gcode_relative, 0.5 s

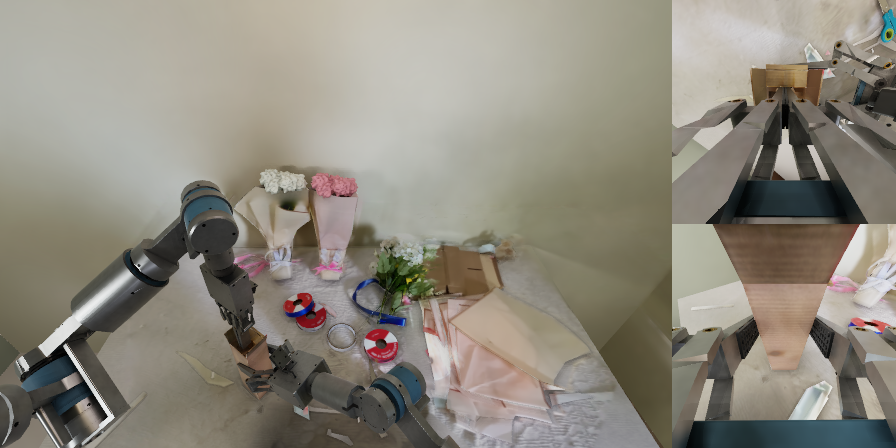R 440 190 131, 52 69 -50, 80 -60 0, 54. L 440 199 197, 0 1 -100, -59 -81 -1, 0. Base. Camera 49 -1 806, 80 1 -61, 1 -100 0

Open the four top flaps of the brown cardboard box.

T1 G91 G1 X0.3 Y-0.3 Z-0.2 A-0.1 B-0.1 C0.0 S51.2
T2 G91 G1 X12.3 Y-9.7 Z18.1 A0.0 B0.0 C0.2 S0.0
